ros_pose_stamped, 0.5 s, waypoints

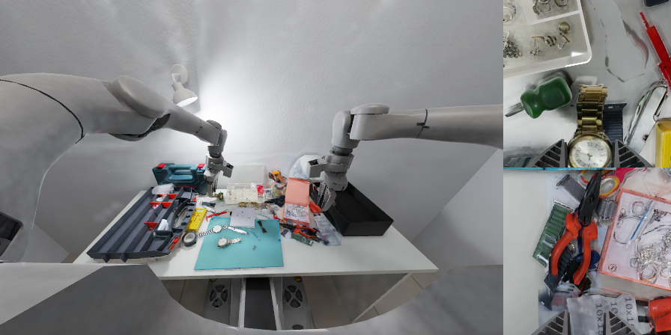R 189 -269 155, 0 0 -100, 100 -4 0, 26. L 367 243 70, 3 20 -98, -98 18 0, 36. Base. Camera -238 24 585, 86 0 -50, 0 -100 0
right_pose: {position: {x: 0.1889, y: -0.2694, z: 0.1553}, orientation: {x: -0.720, y: -0.694, z: 0.001, w: 0.001}}
right_gripper: {position: 0.0264}
left_pose: {position: {x: 0.3671, y: 0.2426, z: 0.0702}, orientation: {x: -0.636, y: 0.764, z: 0.068, w: 0.079}}
left_gripper: {position: 0.0361}
base: {forward: 0.0000, left: 0.0000, turn_left: 0.000}

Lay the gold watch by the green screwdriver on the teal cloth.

right_pose: {position: {x: 0.1891, y: -0.2695, z: 0.1553}, orientation: {x: -0.720, y: -0.694, z: 0.001, w: 0.000}}
left_pose: {position: {x: 0.1851, y: 0.1609, z: 0.0823}, orientation: {x: -0.698, y: 0.708, z: 0.070, w: 0.075}}
left_gripper: {position: 0.0289}
base: {forward: -0.0002, left: -0.0001, turn_left: 0.000}
